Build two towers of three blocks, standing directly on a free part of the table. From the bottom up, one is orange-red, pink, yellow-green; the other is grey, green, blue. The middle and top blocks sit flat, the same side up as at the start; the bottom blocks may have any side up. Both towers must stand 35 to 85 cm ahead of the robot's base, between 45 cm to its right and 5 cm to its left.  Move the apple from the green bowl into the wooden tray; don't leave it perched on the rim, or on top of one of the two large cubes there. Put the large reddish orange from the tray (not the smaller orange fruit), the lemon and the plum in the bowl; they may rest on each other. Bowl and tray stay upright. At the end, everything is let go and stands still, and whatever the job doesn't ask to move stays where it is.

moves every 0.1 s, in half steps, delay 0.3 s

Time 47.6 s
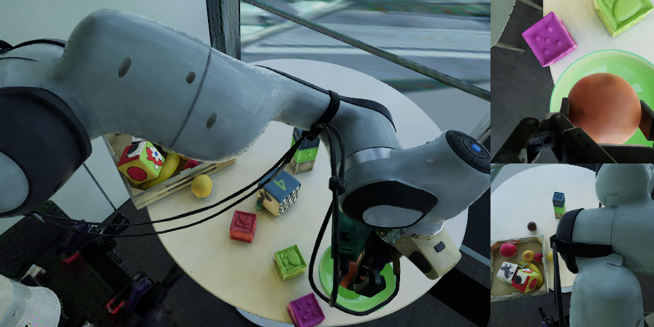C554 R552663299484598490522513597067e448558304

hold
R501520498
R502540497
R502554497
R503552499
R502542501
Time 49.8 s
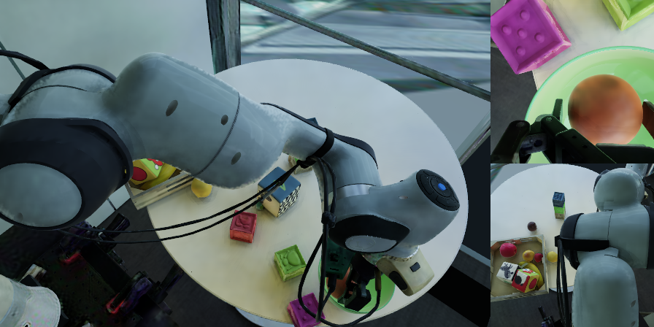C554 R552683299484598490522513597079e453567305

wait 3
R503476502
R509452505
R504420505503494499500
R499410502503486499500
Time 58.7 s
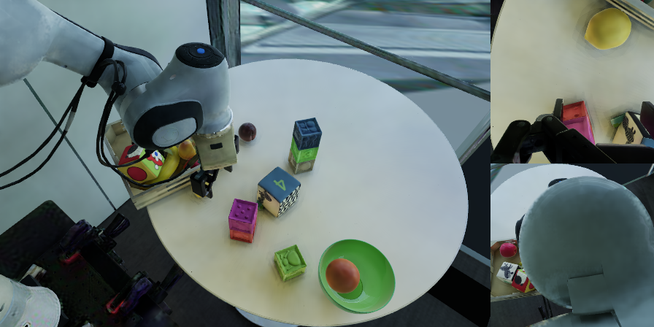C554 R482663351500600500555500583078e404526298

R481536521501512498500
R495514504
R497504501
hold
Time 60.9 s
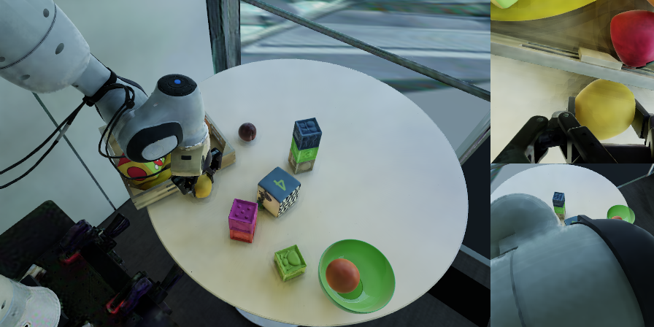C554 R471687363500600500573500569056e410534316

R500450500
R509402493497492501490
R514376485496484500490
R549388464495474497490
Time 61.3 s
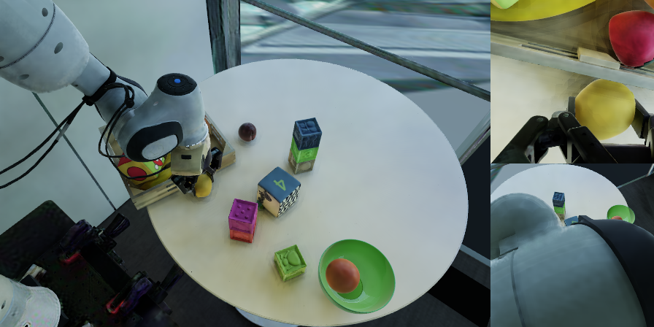C554 R471684363501600500573499569056e409533313

R576414449494464494490
R603448435493456491490
R605456436493452491490
R606466437494448490490
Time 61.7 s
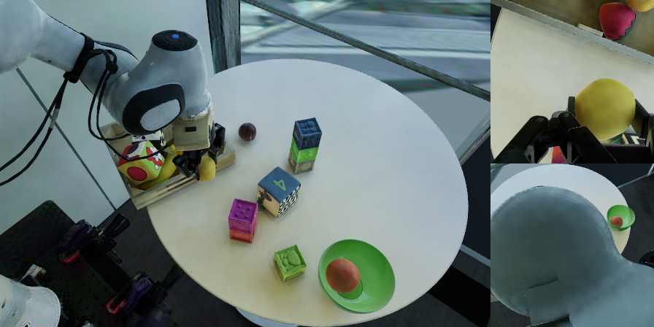C554 R478662359503600498561500579056e402526300

R609474436495446488490
R612484436498442487490
R612490436498440487490
R612494440500444488490
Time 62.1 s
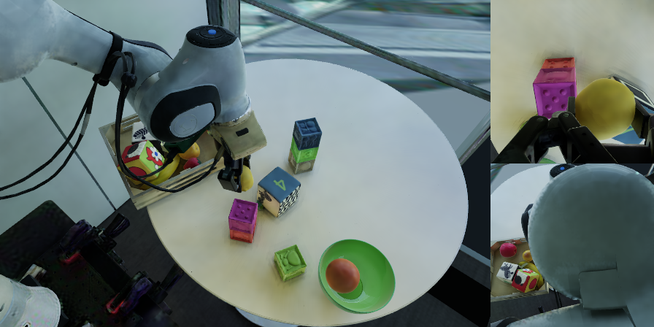C554 R501653346511599497527500596056e406526297

R563498467501468494490
R561500471503468495490
R540496484503474495490
R572502456504470493490
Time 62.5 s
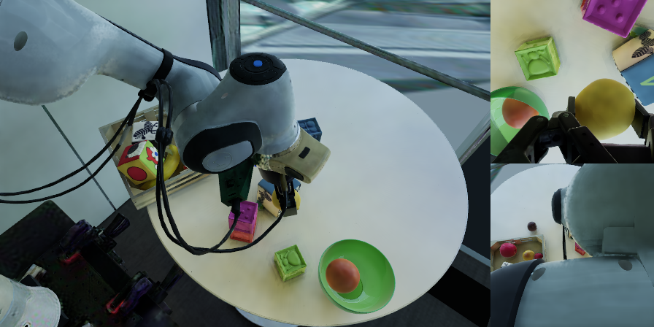C554 R524652332520598502487501599056e413529298

R544504477502474497490
R569504469506470494490
R545502478502476497490
R573510459506472494490
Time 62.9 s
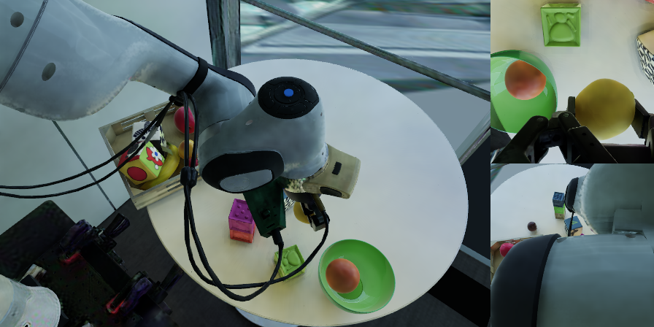C554 R535652326524597508465501594056e420531298

R589518455504458493490
R609530445509460493490
R600542445506466497490
R558538481505478496490
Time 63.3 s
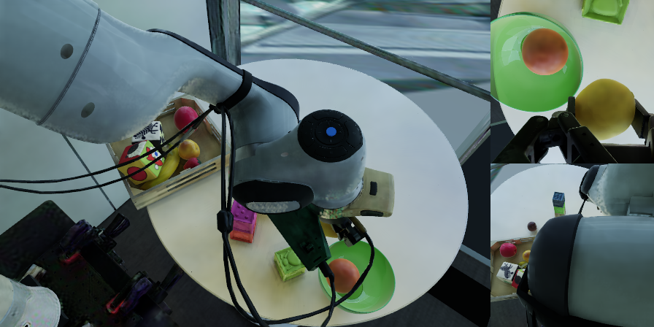C554 R548654319525596515445501583056e429537297

R530532497504488498490
R505514503
R504498500
R501492498
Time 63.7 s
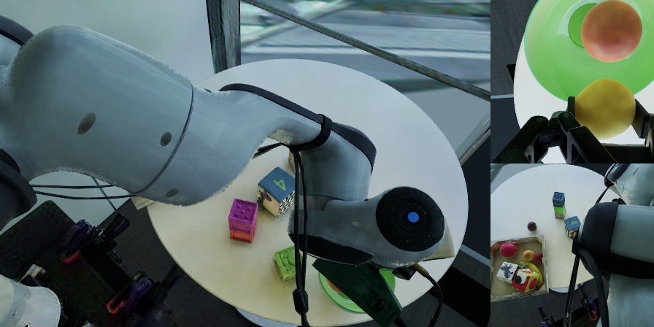C554 R564663310524594524429500570056e444548291

R499494502
R499496502
hold
hold
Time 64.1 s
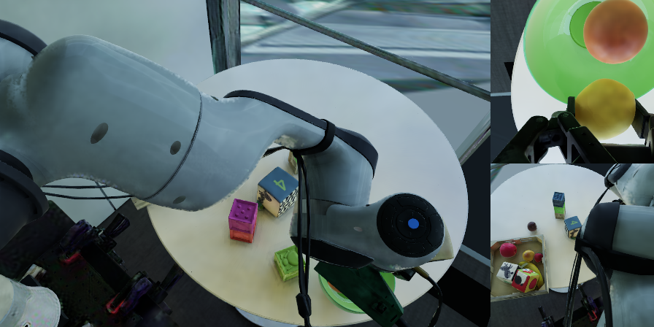C554 R565664310524594525428500569056e445550291

hold
R510504492500524500490
R518510485500548500490
R512524491498530499490
R503534502498506499490
R503534495
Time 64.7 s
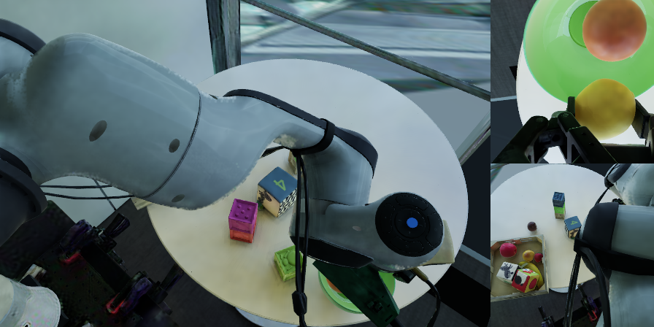C554 R566664308526594523437499578056e445550292

R505528496
R505524503
R505522503
R505516499
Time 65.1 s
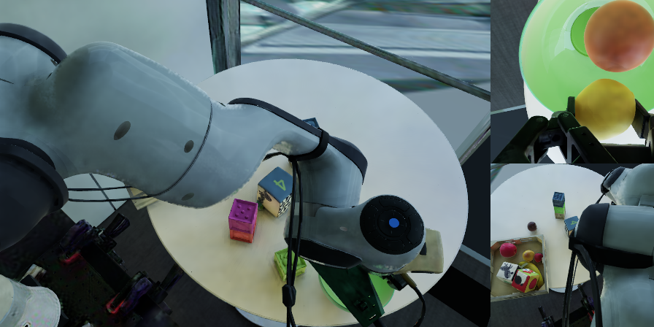C554 R567671308528594519444500583056e447552294

R503510499
R503506499500500500514
R502506501500500500511
R502506501500500500511
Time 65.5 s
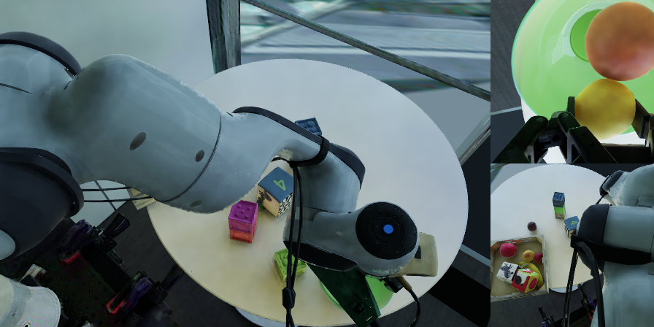C554 R567674308528594519444500583056e449554294

R503502502500500500505
R504500500
hold
hold
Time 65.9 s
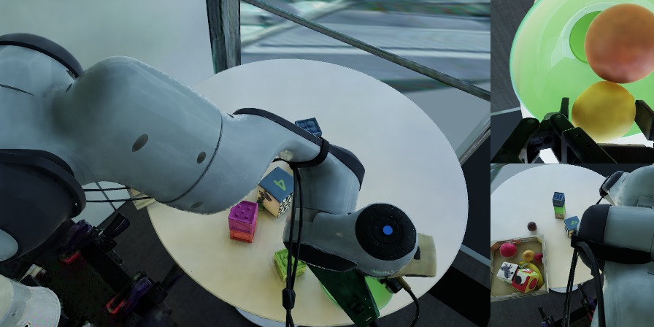C554 R567675308528594519444500583067e449555294

hold
hold
hold
R491476495
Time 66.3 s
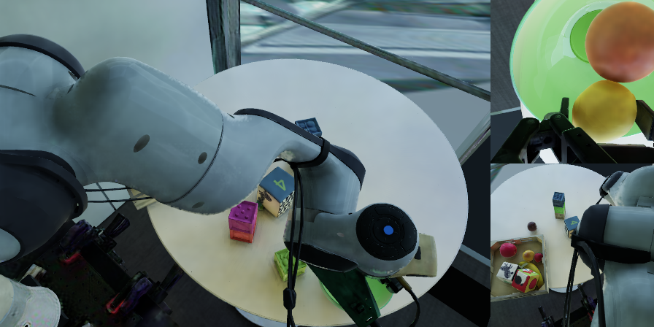C554 R567675308528594519443500582067e449555294

R485450489
R459432490498502503511
R439434494495506509511
R403454508489510515508
R381466516487512518500
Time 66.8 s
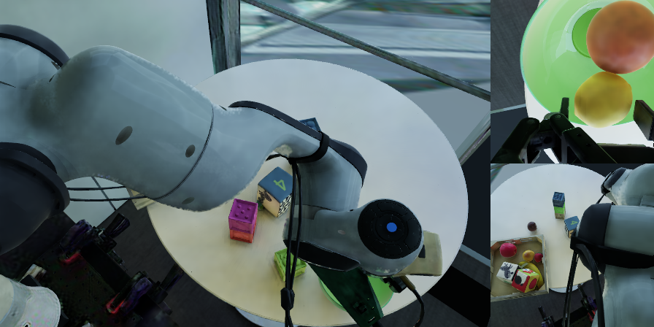C554 R566669307528594520444500583069e445551294

R369480518485516521500
R370488516484518523500
R398508512486514520500
R427522510492510514500
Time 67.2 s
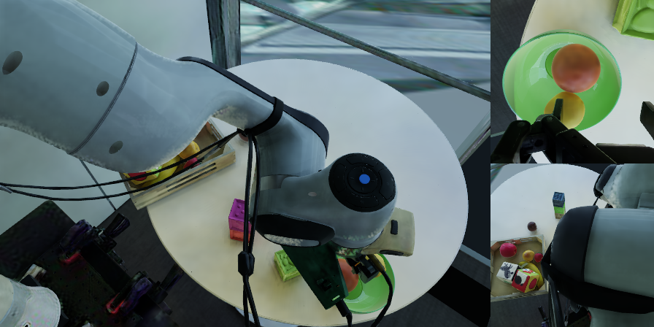C554 R545659309518598512450499587078e432538296

R468556500493508512500
R490578497493508512500
R507572500495506509500
R504550505
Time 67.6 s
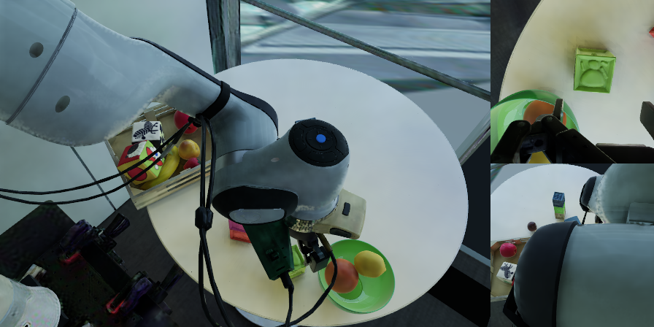C554 R526662312506600503459500591078e424534298

R502514501
hold
hold
hold
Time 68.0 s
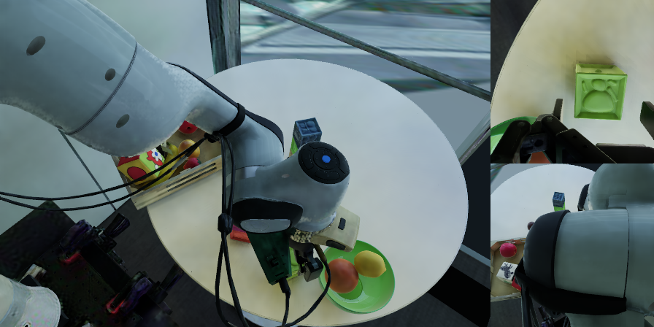C554 R526675312500600499462501593078e431539302

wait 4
R496514500
R492530498499502502500
R495538497
R503536499
R506526501
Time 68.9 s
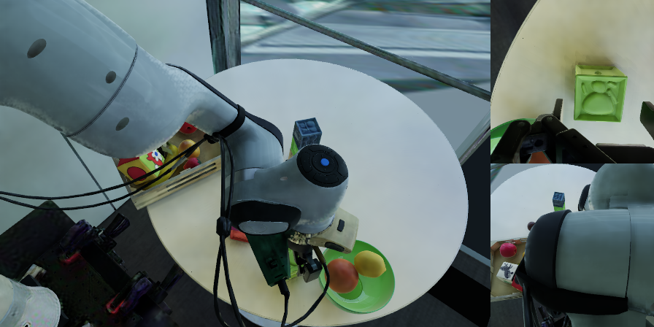C554 R525676311500600500462500593078e431540302

R504524500
R503518499
R502512501
R502504501500500500460
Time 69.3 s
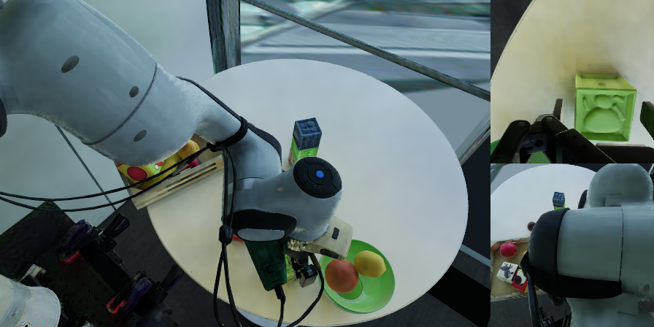C554 R525683311500600499463500593078e434542304

R502502501500500500460
R503502499500500500460
R503502499500500500460
R502502501500500500460
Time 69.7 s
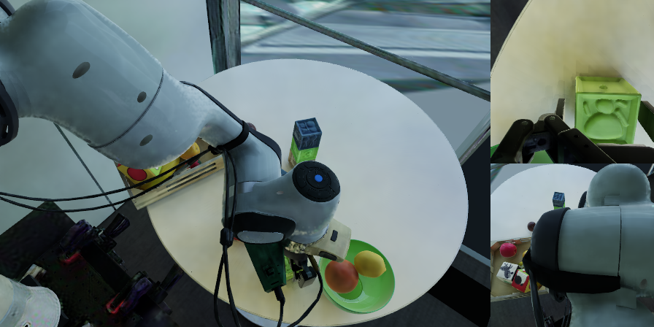C554 R525685311500600500463500593070e435544304

R502504501500500500460
R502504501500500500460
R502502501500500500460
R502502501
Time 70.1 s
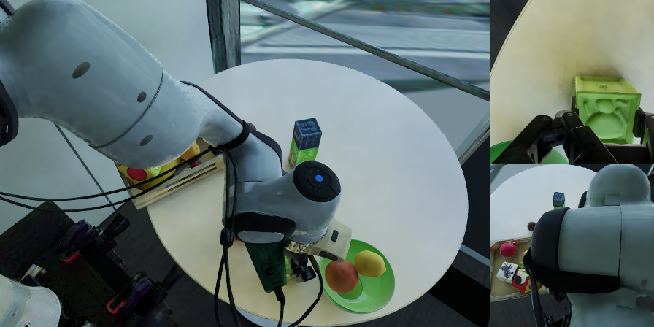C554 R525685311500600500463500593050e435543304

hold
R502478501
R502452501500502500490
R495404501500516500490
R486378504499530502490
R461376523499538502490
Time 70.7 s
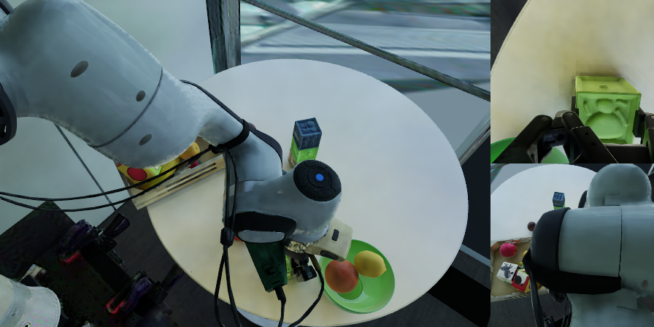C554 R526683312500600500463500593050e434542303

R446392538497542501490
R424418555497544501490
R412432562497544501490
R411464564497536501490
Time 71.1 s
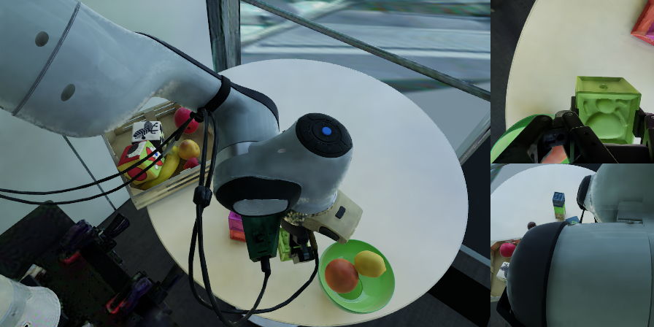C554 R522659315500600501486499599050e421532298

R414484563498530499490
R441510542498520499490
R466520522498512499490
R492516502
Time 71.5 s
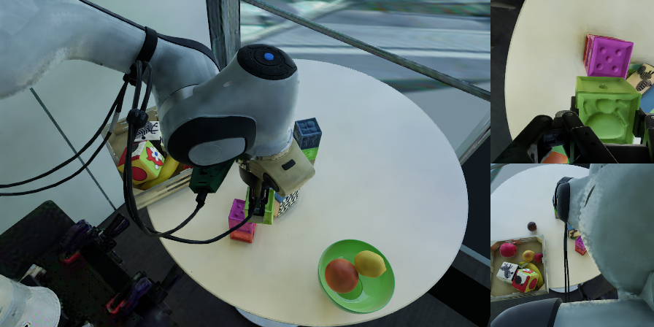C554 R505647329500600501516500599050e406525292

R499506502
hold
hold
hold
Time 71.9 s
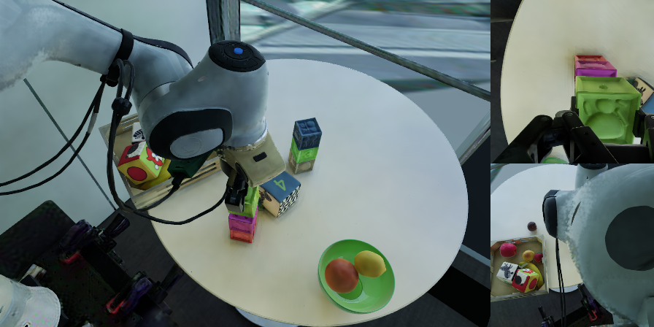C554 R498650334500600500524500597050e403524291

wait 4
R499514497
R498528496
R501536498
R502532501
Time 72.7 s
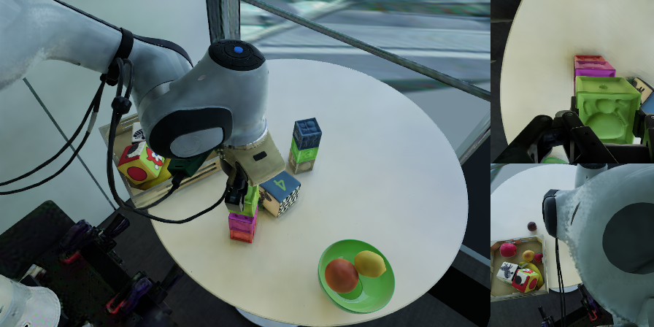C554 R498650334500600500524500597050e404524292

R502520501
R502514501
R502508501501500498529
R502506501500500500529
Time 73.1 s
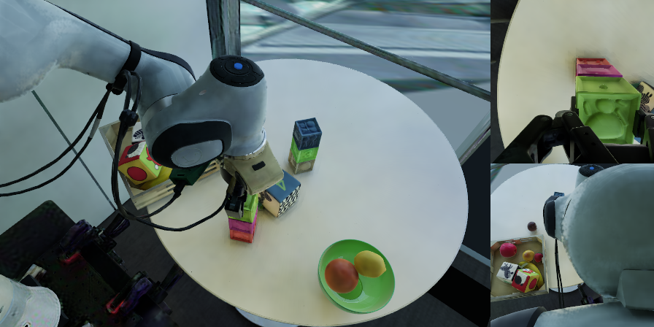C554 R498656333500600500524501597050e406525294

R500502500500500500529
R500502500500500500520
R502502501500500500511
hold
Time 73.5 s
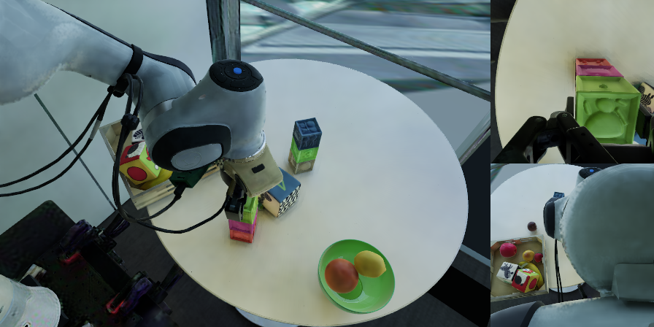C554 R498657333500600500524500597063e406525294

hold
hold
hold
hold
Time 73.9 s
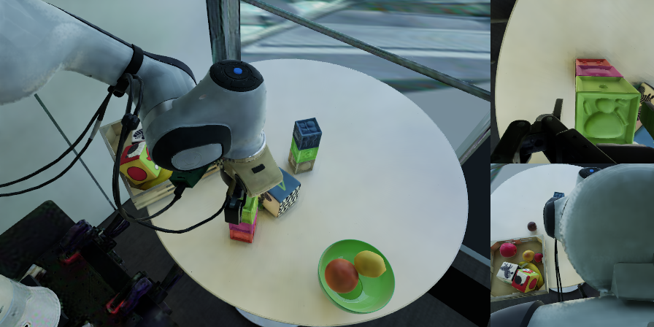C554 R498657333500600500524500597078e406525294

R500476500
R500452500
R499432518
R498432536
R501468582
R503496610
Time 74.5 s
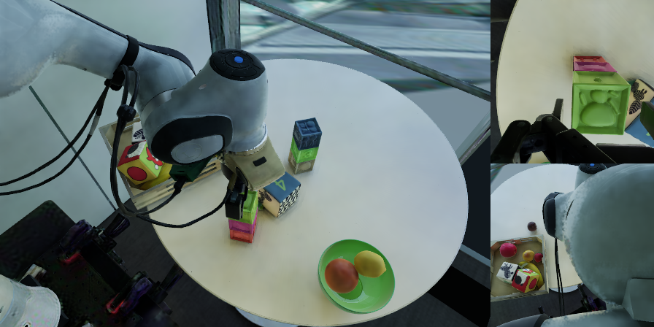C554 R499651334500600500524500597078e405525293

R504524623497498501500
R507530618
R509534612
R509538612
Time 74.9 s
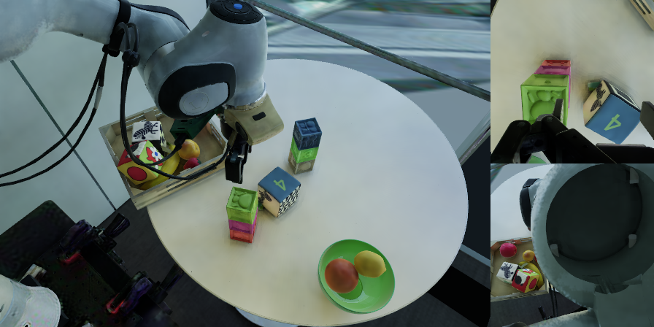C554 R498646353500600500523500597078e405526298

R507546611500498500500
R507548611
R506552608
R509556607
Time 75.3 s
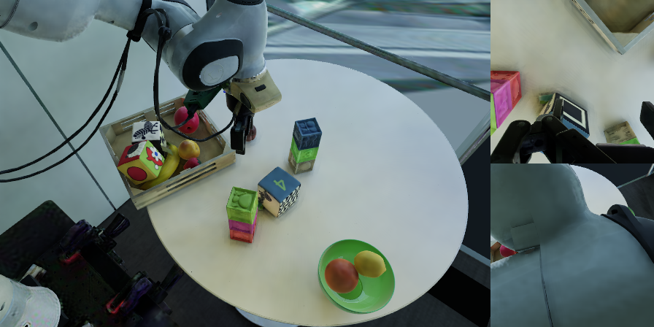C554 R499654377500600500522500598078e413534313

R509558596
R508556586500498500500
R504544553
R502532529
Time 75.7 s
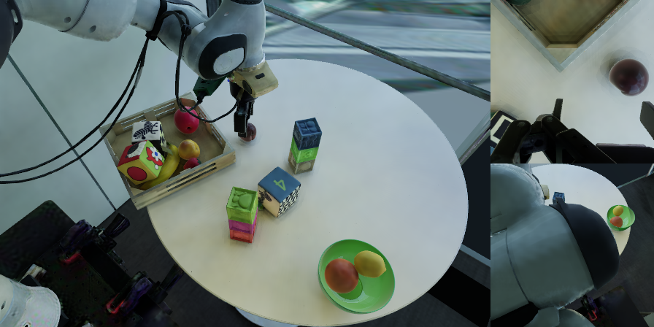C554 R500666400500600500521500598078e419546327

R503512506
R502498504
R500496500
hold
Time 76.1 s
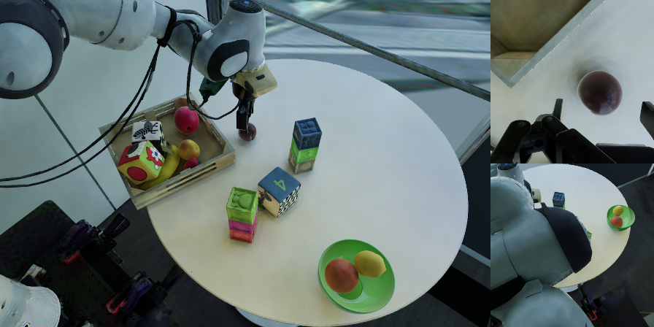C554 R501676410500600500520500598078e423556335

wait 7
R501516503
R500532504
R501544505
R503540506
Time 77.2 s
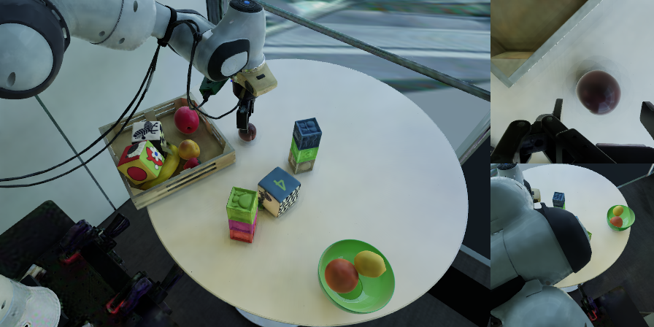C554 R501676410500600500521500598078e423556335

R502528504
R502524504
R502518504
R502514504
